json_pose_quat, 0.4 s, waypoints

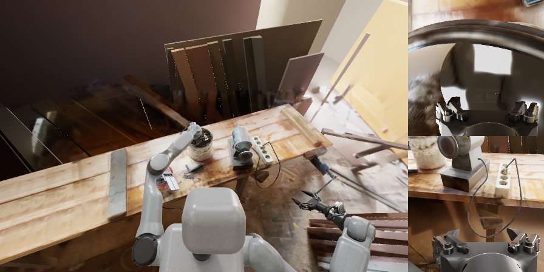R 298 -563 141, 70 41 -58, 50 -87 0, 89. L 751 17 64, 33 -18 -93, -30 91 -28, 84. Camera -85 -23 1144, 65 2 -76, 0 -100 -2
{"right": {"position": [0.298, -0.563, 0.141], "rotation": [0.118, -0.859, -0.231, -0.441], "gripper": 0.089}, "left": {"position": [0.751, 0.017, 0.064], "rotation": [0.149, -0.171, 0.967, -0.118], "gripper": 0.084}}

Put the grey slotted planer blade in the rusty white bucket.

{"left": {"position": [0.748, 0.017, 0.068], "rotation": [0.141, -0.171, 0.968, -0.115], "gripper": 0.089}}
